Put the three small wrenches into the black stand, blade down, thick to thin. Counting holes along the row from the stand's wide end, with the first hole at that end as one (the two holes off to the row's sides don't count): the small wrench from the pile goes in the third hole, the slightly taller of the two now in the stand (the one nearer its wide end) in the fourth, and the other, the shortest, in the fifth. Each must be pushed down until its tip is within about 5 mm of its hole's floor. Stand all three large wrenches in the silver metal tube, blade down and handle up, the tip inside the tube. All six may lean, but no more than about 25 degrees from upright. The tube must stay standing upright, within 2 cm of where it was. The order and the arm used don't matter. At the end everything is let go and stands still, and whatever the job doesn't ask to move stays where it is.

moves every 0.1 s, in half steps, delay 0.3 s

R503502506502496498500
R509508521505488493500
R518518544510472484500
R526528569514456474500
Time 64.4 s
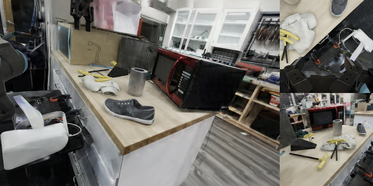C522 R439505410503600500489500401085

R530536597519438463500
R527538619522424455500
R519538637523414446500
R506532647524408442500
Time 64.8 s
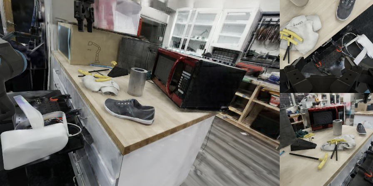C522 R442507415510599505502504400085

R492526646522406438500
R477518639522410438500
R467512624518418443500
R462508602515430451500
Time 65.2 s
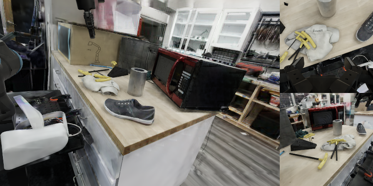C522 R445511432527594521538509408085

R466506575511448462500
R472504548507466475500
R482504529504480485500
R488504514501490494500
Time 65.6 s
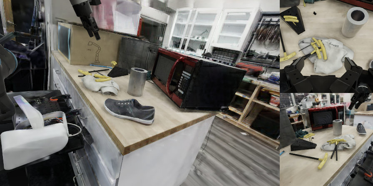C522 R441511446538584539567503426085

R493506507
R494506503
R496506501
R496506501
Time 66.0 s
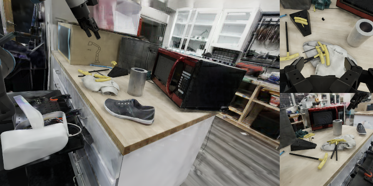C522 R440511449540581543573500432085

R498504500
hold
hold
hold
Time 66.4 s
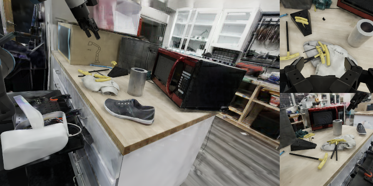C522 R439512449540581543574500432085

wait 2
R503502504496496501500
R507506507494490501500
R512510512488482502500
R519514518484474504500
R523518523478466505500
R528522528475460508500
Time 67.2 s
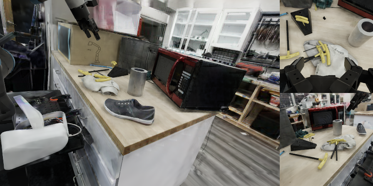C522 R439513450538582543575499434085

R533528532473452508500
R535534535471444510500
R538540539469438510500
R540544543469432512500
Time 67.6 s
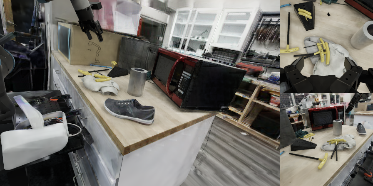C522 R442516453530587540584496446085

R541550547472426516500
R543556548472420518500
R541562549477416521500
R541568549479414523500
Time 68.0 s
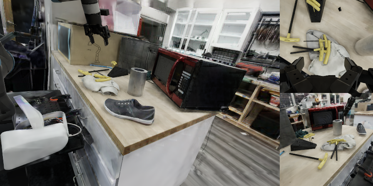C522 R447522458514593533596495474085

R539572549483410525500
R537576549488410528500
R535580550492408529500
R533582548497410533500
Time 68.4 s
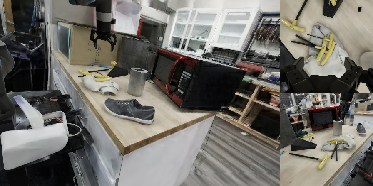C522 R451529463497596527600502505085

R529586546501412534500
R526586545505414536500
R522588541509416537500
R520586540511420537500
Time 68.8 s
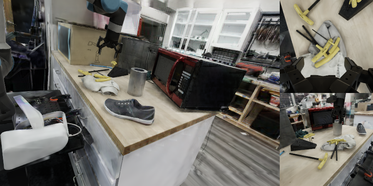C522 R455538468476595518590515541085

R515586536515424538500
R513582535517430538500
R510580531519436536500
R508574529519442536500
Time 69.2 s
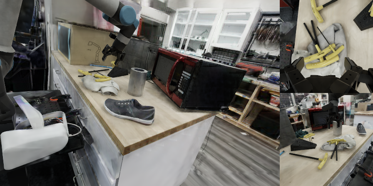C522 R458550474454589508564526572085

R506568525521450533500
R505562522518456530500
R503556518518462526500
R502546516515468522500
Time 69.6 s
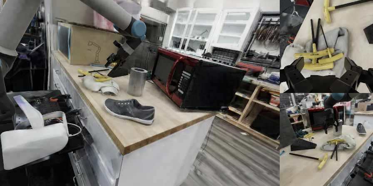C522 R459558477442581502542528586085

R502538512513476518500
R501528510510482513500
R503518506507490509500
R503510504505494505500
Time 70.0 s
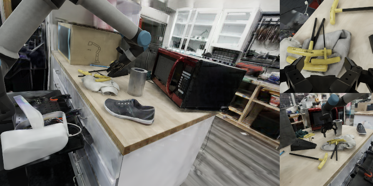C522 R459565479433574498525525594085

R503506504
R502504502
R502502502
hold
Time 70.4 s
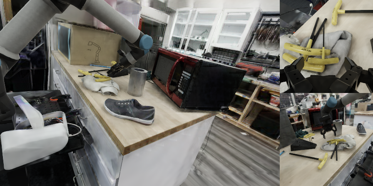C522 R459566479431572497521524595085

hold
hold
hold
hold
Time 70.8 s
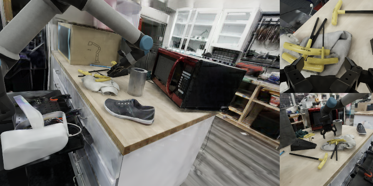C522 R459567479431572497520523595085

R492512497
R474534489
R466544487498500500500
R468538486
R477526491
R485512494
R490504497
R494498499
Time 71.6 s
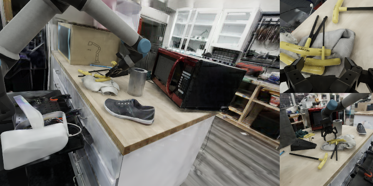C522 R456572478430572497520524595085

R496496499
R496496501
R498496500
hold
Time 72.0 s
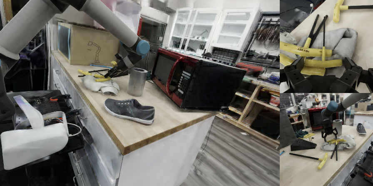C522 R455573478430572497520524595085

hold
hold
hold
hold
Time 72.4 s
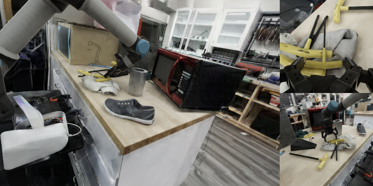C522 R455572478431572496520524595085

R500502500500500500460
R500500500500500500460
R500500500500500500460
hold
R500500500500500500460
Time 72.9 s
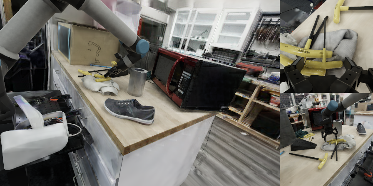C522 R455572478431572496520524595085

R500500500500500500460
R500494500500500500460
R500490500
R502472500500498498490
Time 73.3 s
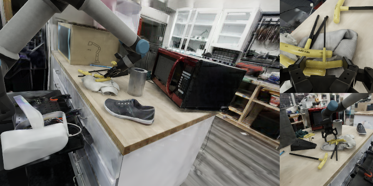C522 R455572478431572496520524595075

R506456501501498494490
R515430504504494487490
R523410507507490479490
R536390509510486470490
R544378512513482462490
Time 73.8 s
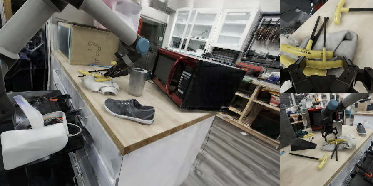C522 R455569478431573496520524595075

R550374513514478456490
R557372514515476451490
R559378516515476449490
R559384518515476447490
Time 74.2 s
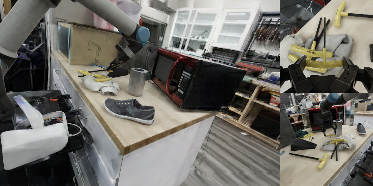C522 R460554479443582495516517597075

R555398517515478451490
R551410515514480454490
R542428512511484464490
R534444509508486473490
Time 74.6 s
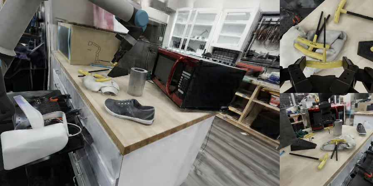C522 R467541481462592496509508599075

R521462507505490481490
R513476506505494489490
R506486503503496494490
R505492503
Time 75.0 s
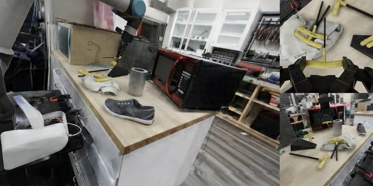C522 R471534482474597497504504600075

R502494502
R502496502
hold
hold
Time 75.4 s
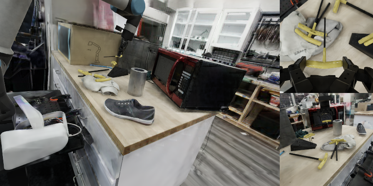C522 R472533482476597498503503600075

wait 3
R500502502
R505508509501498496490
R511516519503494490490
R519526532504488483490
R525536547507484477490
R531546562508478471490
R537554576509474466490
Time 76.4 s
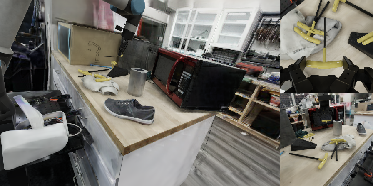C522 R473533484479598499501501600075

R539560589511470460490
R538562600512468456490
R536560610513466450490
R531556617515466447490
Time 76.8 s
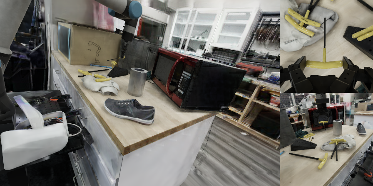C522 R477537492492600502491498600076

R523552624516464443490
R516544625518464441490
R506538626518466439490
R495530624520468439490
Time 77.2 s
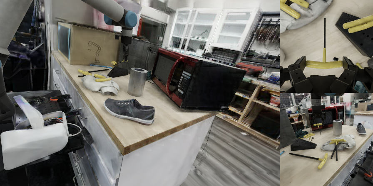C522 R481543505513599508477495597076

R484522619520470441490
R473514613520472441490
R464508604520474443490
R457502593520476445490
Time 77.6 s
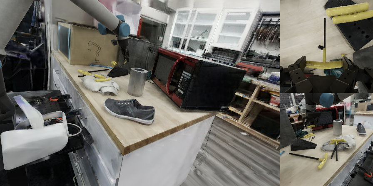C522 R483545521536591520462495592076

R449498582519478447490
R445494568519482451490
R443492556518484455490
R442492547517488461490
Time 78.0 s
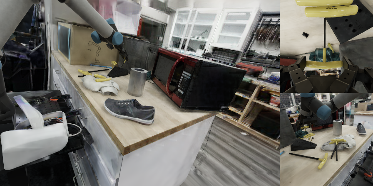C522 R478544535556575534450498586076

R446494536516490468490
R451496527512492472490
R460500518509494479490
R469506510506496485490
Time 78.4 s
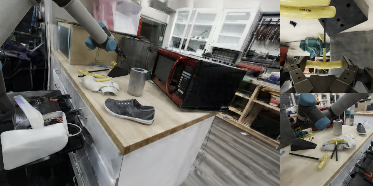C522 R472542541565563543445500584076

R480510505503498492490
R488514502
R494514501
R496516499
